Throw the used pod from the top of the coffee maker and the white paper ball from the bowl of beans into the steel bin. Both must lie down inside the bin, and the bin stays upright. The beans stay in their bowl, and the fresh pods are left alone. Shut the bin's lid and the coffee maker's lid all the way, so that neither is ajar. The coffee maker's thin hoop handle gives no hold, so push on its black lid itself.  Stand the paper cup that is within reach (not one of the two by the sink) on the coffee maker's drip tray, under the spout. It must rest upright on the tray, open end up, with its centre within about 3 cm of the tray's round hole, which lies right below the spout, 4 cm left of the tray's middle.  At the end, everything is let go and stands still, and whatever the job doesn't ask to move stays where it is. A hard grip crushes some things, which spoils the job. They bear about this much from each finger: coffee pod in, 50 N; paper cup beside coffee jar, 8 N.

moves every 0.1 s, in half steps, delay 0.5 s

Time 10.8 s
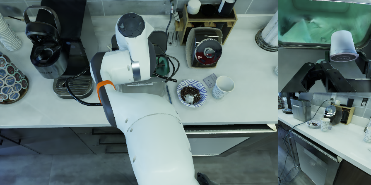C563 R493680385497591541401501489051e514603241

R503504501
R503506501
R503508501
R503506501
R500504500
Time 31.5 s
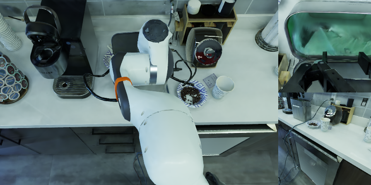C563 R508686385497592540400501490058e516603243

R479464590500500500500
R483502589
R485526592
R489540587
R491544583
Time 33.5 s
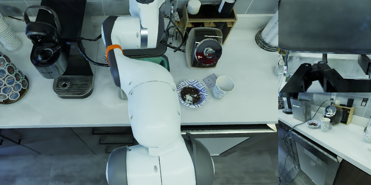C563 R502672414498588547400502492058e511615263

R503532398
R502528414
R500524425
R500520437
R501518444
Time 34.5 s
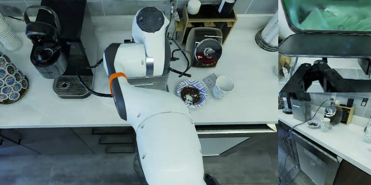C563 R504674389496588547400501491058e516603241

R497510468
R498508472
R499506477
R498504482
R497504485
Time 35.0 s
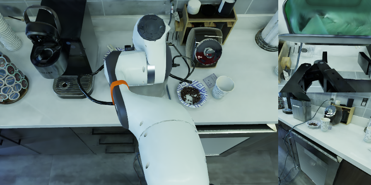C563 R504675385496588547400501491058e517601237

R498504487
R497504488
R497504488
R496502491
R498500494
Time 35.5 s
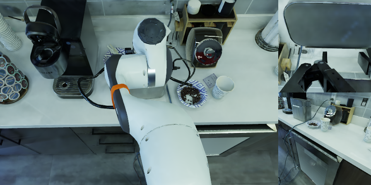C563 R504676383496588547400500491058e518601235

hold
hold
hold
hold
hold
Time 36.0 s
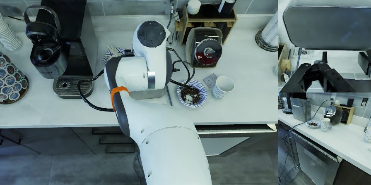C563 R504676381496588547400500491058e518601234

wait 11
R489496505500498500460
R480490506500498500460
R456476510503496501460
R435462515506496501460
R426458516506496501462
R418454518504496502471
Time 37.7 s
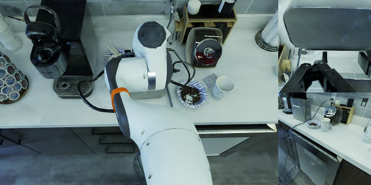C563 R504676380496588547400500491057e518600234

R416454519503494501480
R417454520503494501489
R417454520
R416454519500496500500
R418456518502496499500
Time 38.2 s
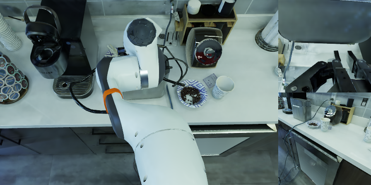C563 R495671382494587550401500488015e517600234

R416456519503494501500
R416456519
R418456518500496500500
R417454520502496499500
R416454519502496499500
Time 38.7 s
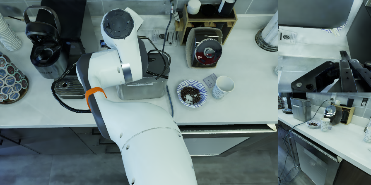C563 R479662385491584553401499485000e514601235

R417456520502496499500
R416456519502494499500
R415454521
R415456521502496499500
R414454523502496499500
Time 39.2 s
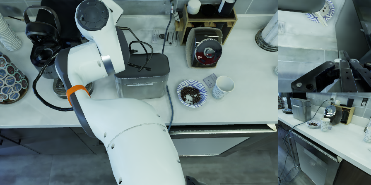C563 R464653387488582556402499481000e511602239

R411454522502494499500
R413456521502494499500
R411454522502496499500
R411454522502496499500
R411456522502496499500
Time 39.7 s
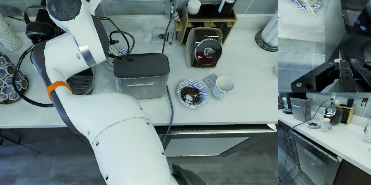C563 R448644390485580559403499477000e507605243

R406470525503496501500
R402484526504494499500
R404498527503494498500
R404510527503496498500
R403518525503496498500
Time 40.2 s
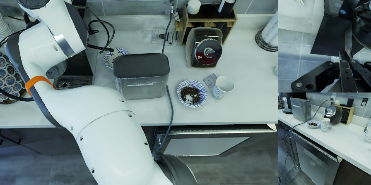C563 R433636392482578561404499473000e501609250

R417524528
R430530528502496499500
R455536533
R474538537
R484540537
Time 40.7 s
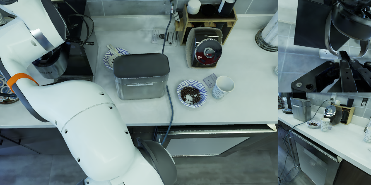C563 R416633396479575563405499469000e493616258

R490538536
R490538531
R490536528
R488534525
R487534523
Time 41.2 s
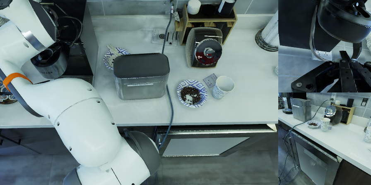C563 R407640401478574563405499468000e487625265

R487528509
R486524497
R487516477
R490514461
R494508441
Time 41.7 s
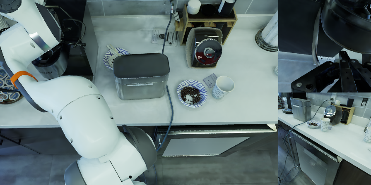C563 R408648407479575563405499469000e485630269

R497506425
R501508412498500497500
R503510406501500497500
R507518403507500500500
R511526403514500503500
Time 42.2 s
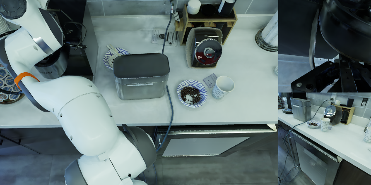C563 R406651408478573565405499468000e485630268

R514534403521500505500
R518540403524500508500
R523546402526500509500
R524550404524500510500
R525554408521500510500
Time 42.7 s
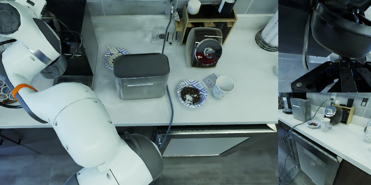C563 R404650399476569568405500468000e488620260

R524552418518500509500
R523542438510502508500
R521536452505502507500
R515528465
R512526472502502503500
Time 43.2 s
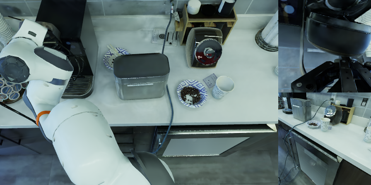C563 R403653388473551582405502467000e492611249

R511522478
R510526479
R509532482
R509538482
R509544482
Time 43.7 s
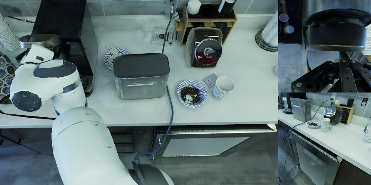C563 R404660380471543586405501468000e492609244

R508544483
R508544483493498497500
R508544483493498497500
R508544483493498497500
R508544483493500497500
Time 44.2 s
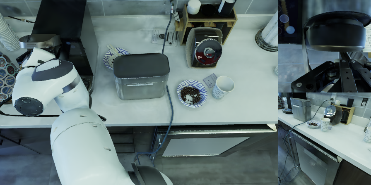C563 R405660380471540587405500468000e492608243

R508544483493500497500
R508544483494500495500
R506544484494500495500
R506544484494500495500
R506538484494500495540
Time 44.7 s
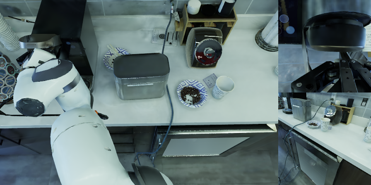C563 R405660379470539587405499468000e492608243

R506532484494500495540
R507516478494500495540
R507502471494500495540
R510484457494498495540
R515468444495498496540
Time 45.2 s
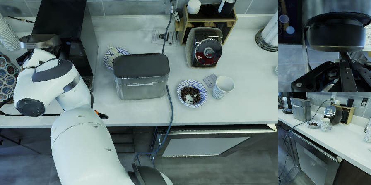C563 R405660379470539587405499468001e492608243

R530458431497500495540
R545456424499502491540
R565470424499502484535
R577484428500502478526
R591504442500500468518
